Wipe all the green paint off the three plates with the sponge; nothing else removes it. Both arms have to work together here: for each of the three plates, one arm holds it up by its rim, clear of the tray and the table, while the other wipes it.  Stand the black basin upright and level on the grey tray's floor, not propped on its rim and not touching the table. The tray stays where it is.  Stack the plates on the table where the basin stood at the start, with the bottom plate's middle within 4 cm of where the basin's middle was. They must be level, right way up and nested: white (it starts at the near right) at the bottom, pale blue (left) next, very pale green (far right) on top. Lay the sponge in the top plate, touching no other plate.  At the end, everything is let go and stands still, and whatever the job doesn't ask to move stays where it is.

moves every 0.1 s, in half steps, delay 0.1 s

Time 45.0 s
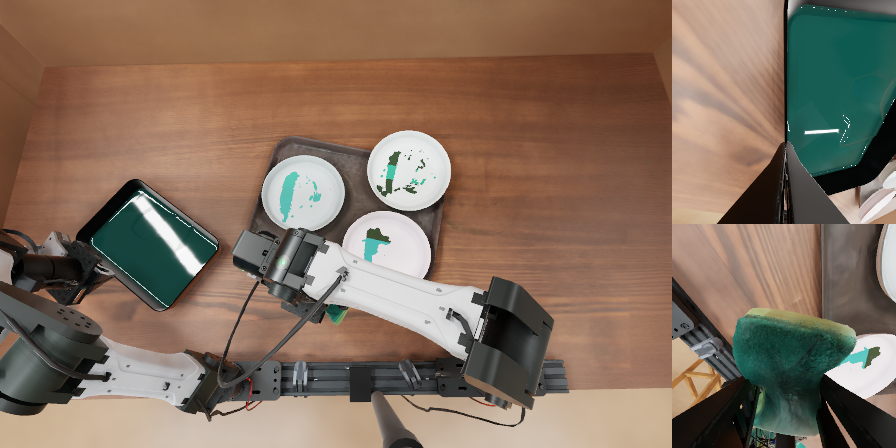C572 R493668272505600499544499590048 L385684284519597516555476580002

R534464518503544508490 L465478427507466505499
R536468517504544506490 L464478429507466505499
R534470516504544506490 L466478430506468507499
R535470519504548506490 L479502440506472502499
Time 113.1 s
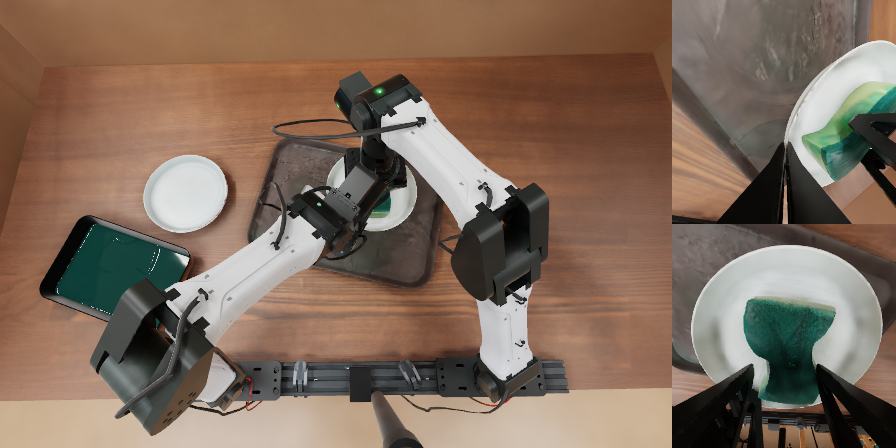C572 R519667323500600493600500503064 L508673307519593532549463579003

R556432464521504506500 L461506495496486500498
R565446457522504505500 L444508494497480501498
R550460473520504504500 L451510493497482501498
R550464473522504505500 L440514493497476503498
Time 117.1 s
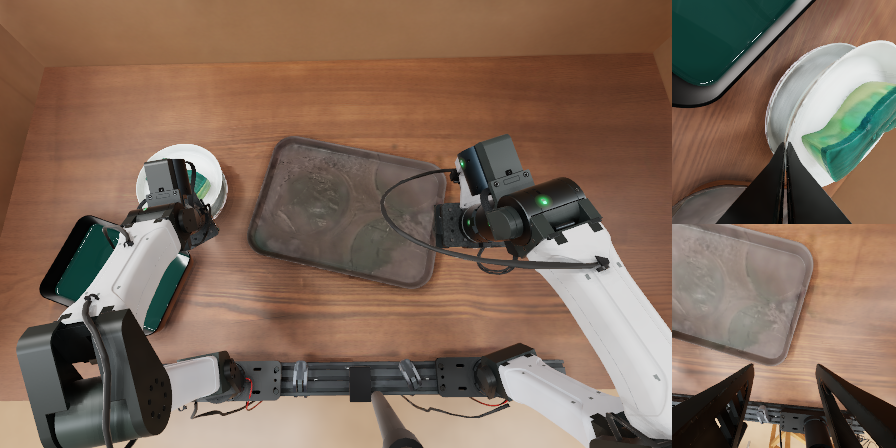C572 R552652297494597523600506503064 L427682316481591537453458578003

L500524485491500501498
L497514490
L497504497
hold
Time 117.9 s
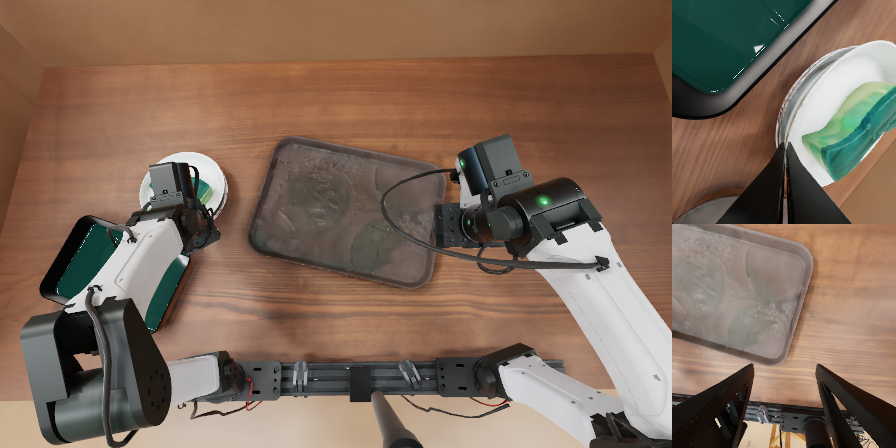C572 R552652297494597523600506503064 L427685314481592534453461579003

L500500500500500500517
L500500500500500500511
hold
hold
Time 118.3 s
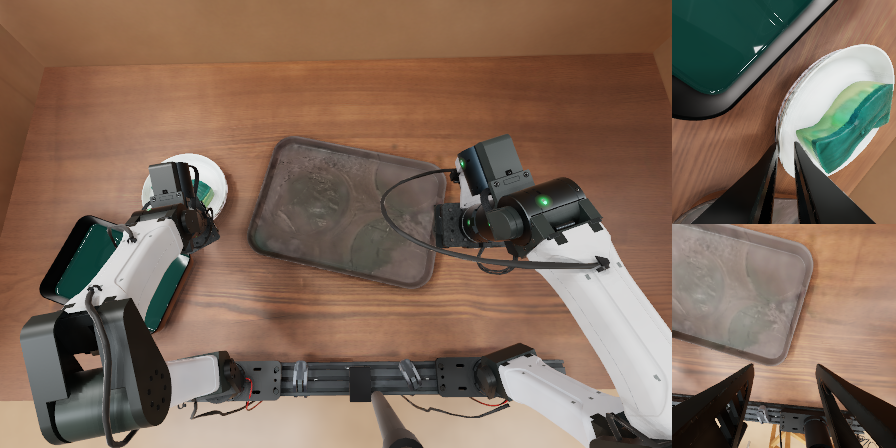C572 R552652297494597523600506503064 L427685314480592534453461579018

hold
L502464505506502500500
L502428512512502503500
L483418493510510502500
L466416484510518502500
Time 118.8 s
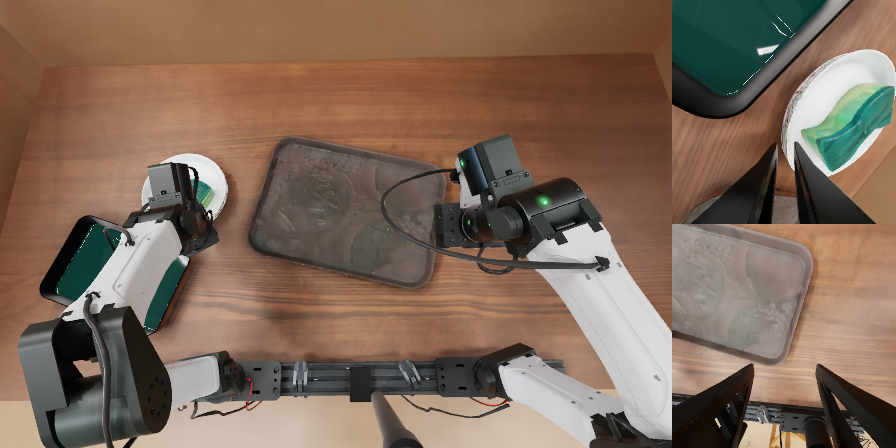C572 R552652297494597523600506503064 L427682312480593532454462580018

L461436469504524502500
L463456463501534498506
L461466463501540498506
L460472460502542496500
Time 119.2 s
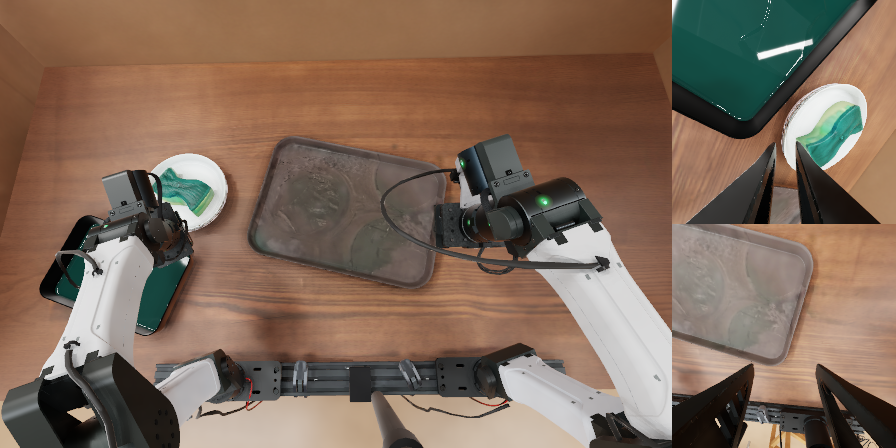C572 R552652297494597523600506503064 L418675303482593531459464584022

L461476458501546498500
L461476458503550499500
L461474464504550500500
L459470468506550500506
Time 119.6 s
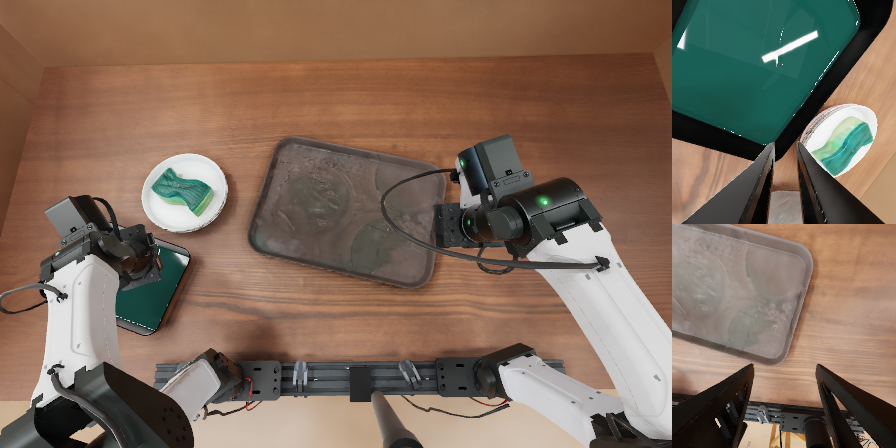C572 R552652297494597523600506503064 L409675292488595528471470591023

L453466472507550503506
L450470473507548503500
L450476469506550502500
L447478465504550502500
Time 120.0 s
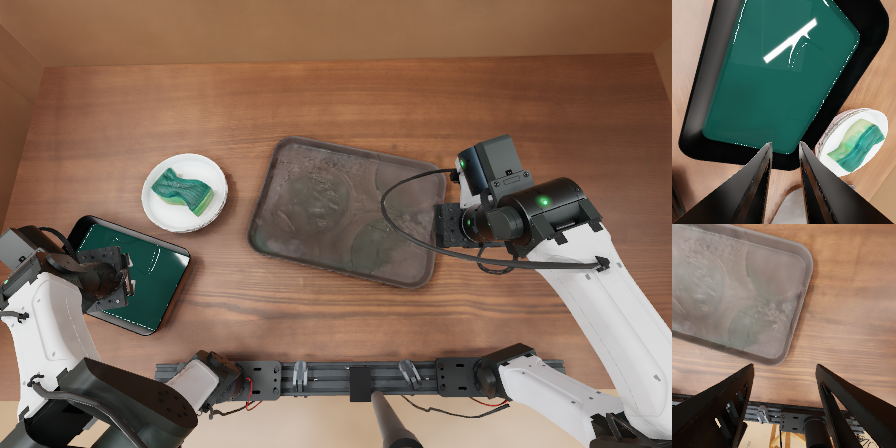C572 R552652297494597523600506503064 L400673283495596528486472595029

L446476467505548504500
L444476468505548504506
L443476464505548504506
L441478465505546504500
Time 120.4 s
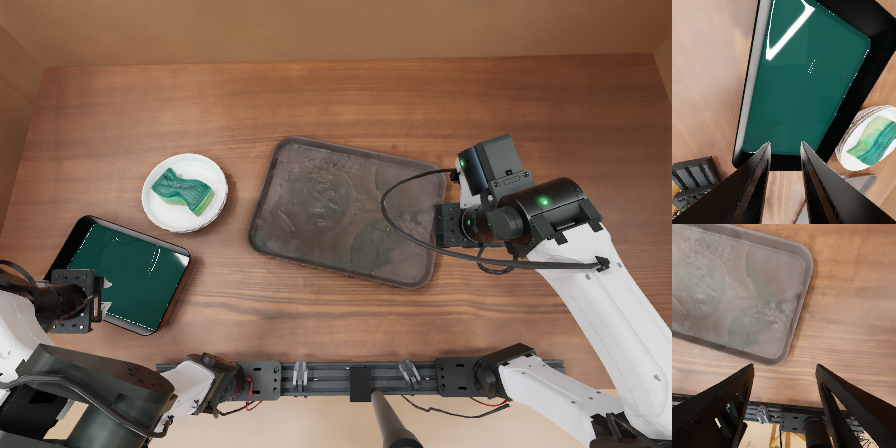C572 R552652297494597523600506503064 L392672273502597525503475597033

L445484466505544504500
L450490473505540504500
L459494479506536502500
L467492486506530502500
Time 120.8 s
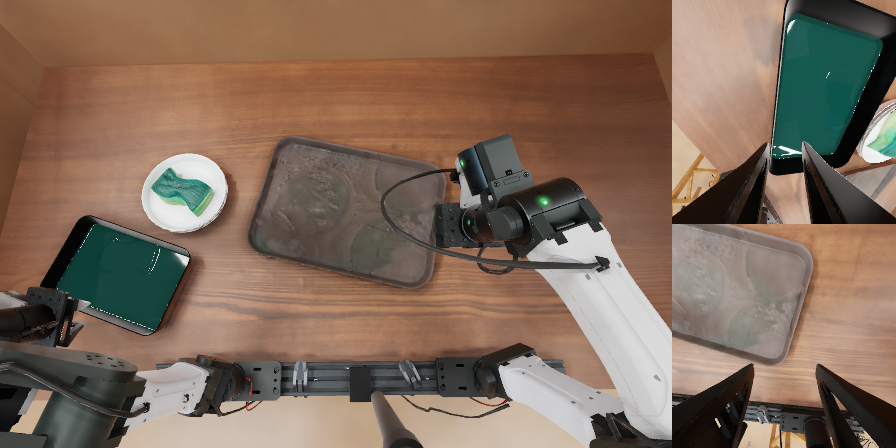C572 R552652297494597523600506503064 L383672265507597522520477595035

L479500498506522502500
L488506508506514502500
L495508511506508502500
L497510512504504500500
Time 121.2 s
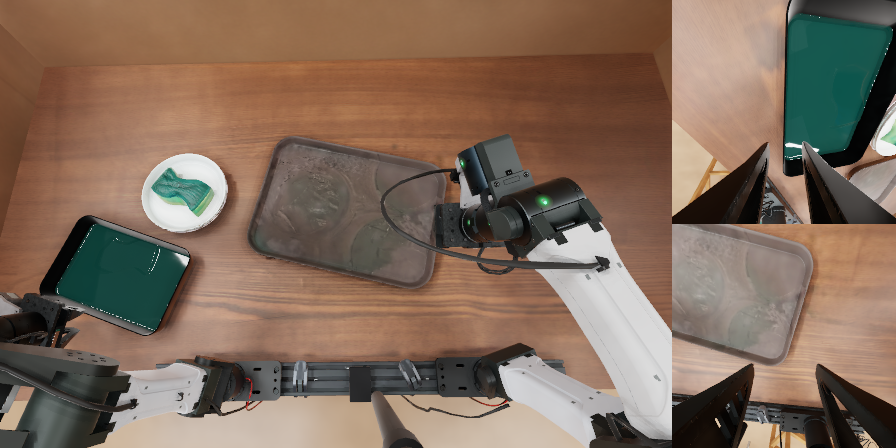C572 R552652297494597523600506503064 L381674262509597522529477593035

L504514510
L509520510504502495500
L511522511504504495500
L511518511504502495500
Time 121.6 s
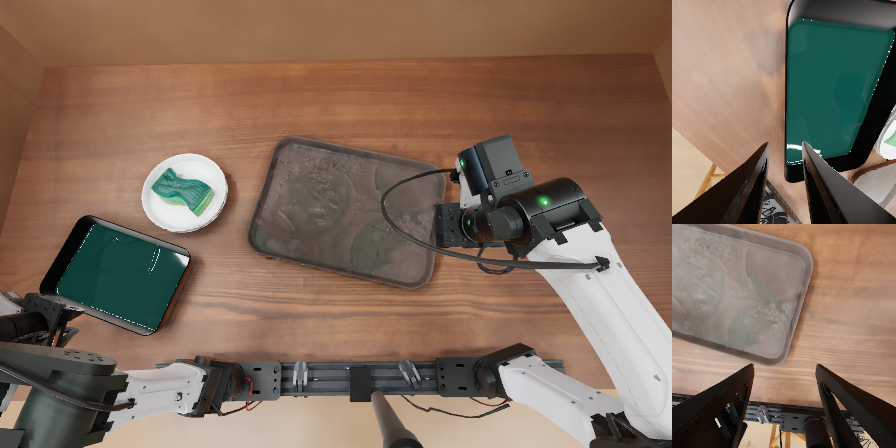C572 R552652297494597523600506503064 L380676263509597522530477592035

L509510510
L509506510
L506504511
L506502511
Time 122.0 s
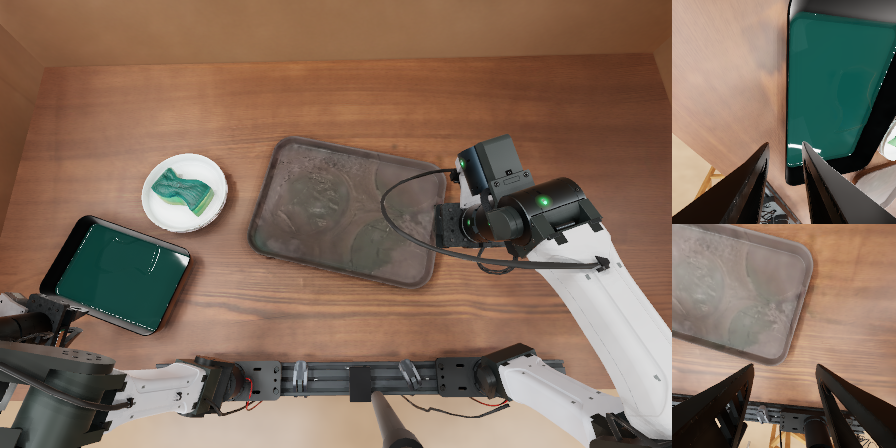C572 R552652297494597523600506503064 L380677263509597522530477592035

L506502511
L505502509
L505502509
L503500508
L502500505
L502500505
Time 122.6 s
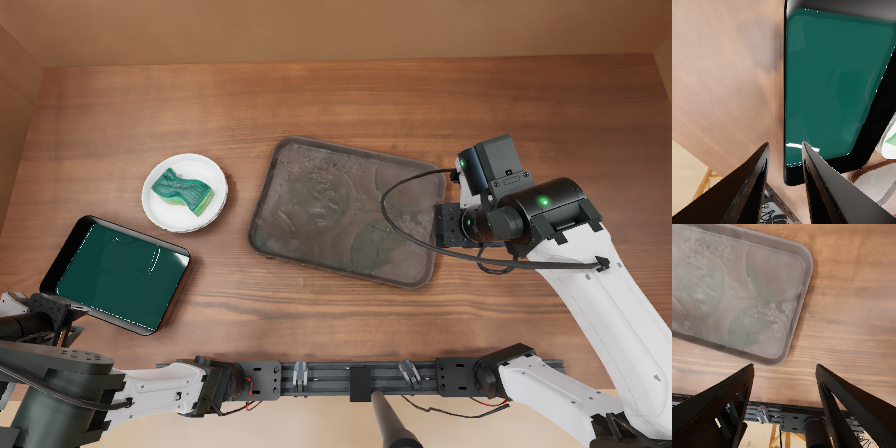C572 R552652297494597523600506503064 L381677263510597523530475592035

L501500503
hold
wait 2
L497514503499502497500
L493528506498502495500
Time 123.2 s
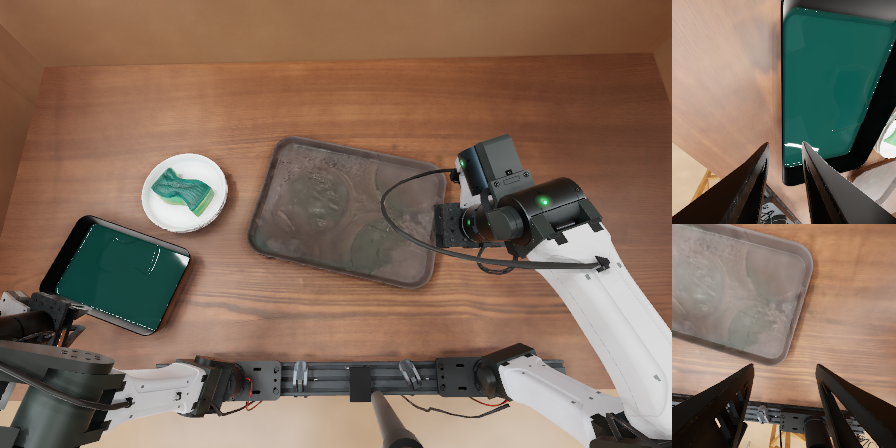C572 R552652297494597523600506503064 L381678264511597524530474592035

L496540509498502495500
L499538508
L504524506
L506522502
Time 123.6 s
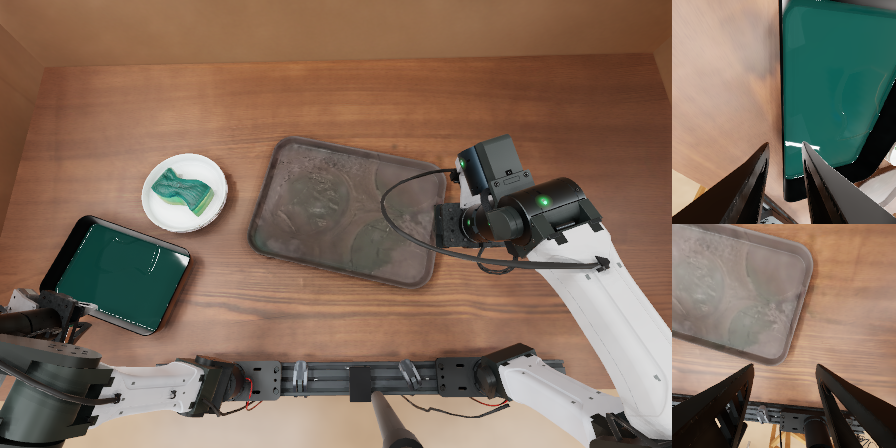C572 R552652297494597523600506503064 L380684265513596523531474591035

L503520503
L504520502
L504518502
L502514501
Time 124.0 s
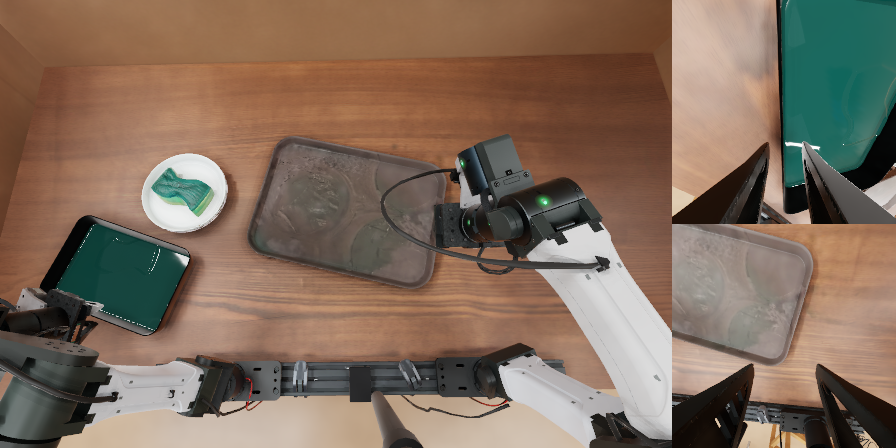C572 R552652297494597523600506503064 L381687266513596523531474591035

L497508503499500502500
L490504503
L488502502500498504500
L489500500
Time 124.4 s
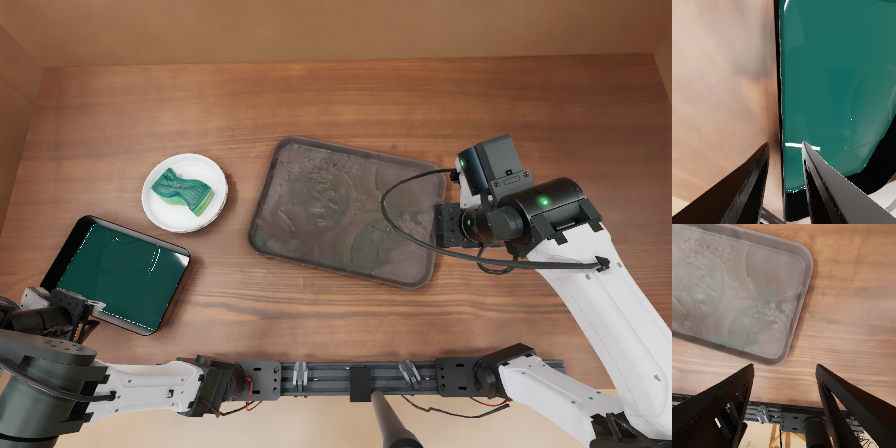C572 R552652297494597523600506503064 L380689267512597523532474591035

L492498499
L496498498499498502465
L496498498499498502465
L498498499499498502489
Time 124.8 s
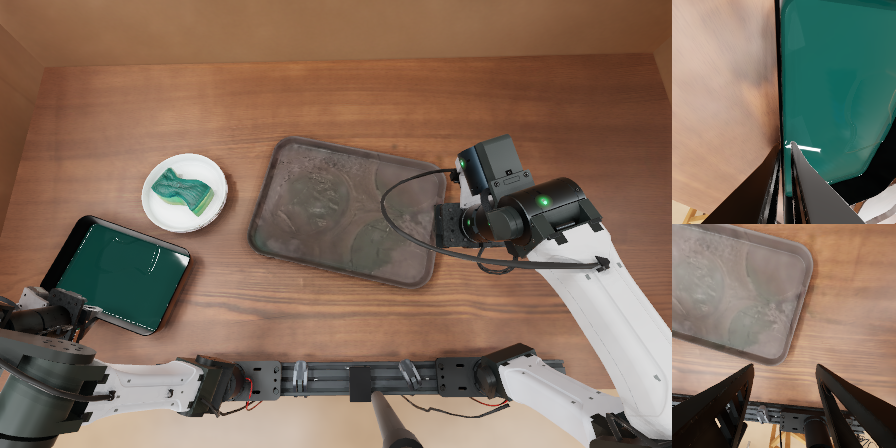C572 R552652297494597523600506503064 L380689267511597523532474591007

hold
hold
hold
hold
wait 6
